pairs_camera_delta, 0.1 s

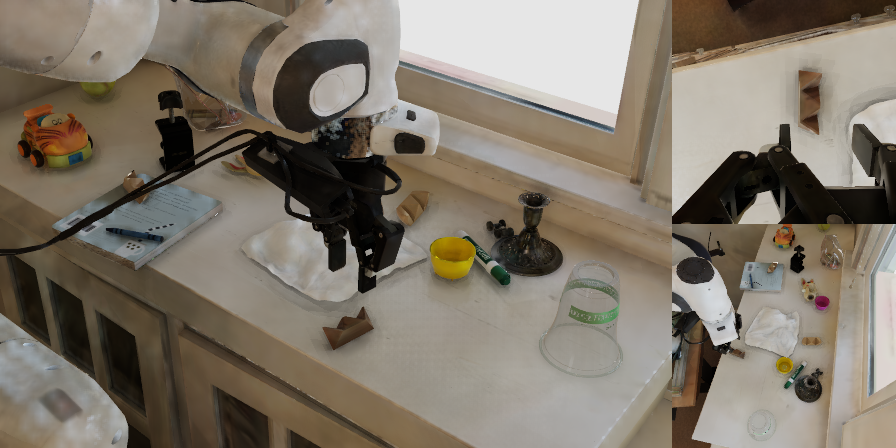R 18 54 1037, 0 84 54, -63 -42 65, 50. Camera 696, 0 -84 -54

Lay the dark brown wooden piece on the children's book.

position x=-2 y=+26 z=+17 rotation rx=-0.2 ry=-1.0 rz=-0.5 grip=+1
